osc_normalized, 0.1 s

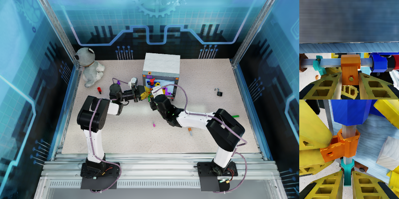R 376 20 134, 84 34 -43, 40 -92 4, 8. L 385 52 168, 19 -98 2, -1 2 100, 20. Camera -151 34 984, 51 1 -86, 0 -100 -1

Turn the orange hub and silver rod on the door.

[-0.003, 0.000, -0.003, 0.000, 0.000, 0.000, 1.00, -0.002, 0.001, -0.001, 0.000, 0.000, 0.000, 0.58]
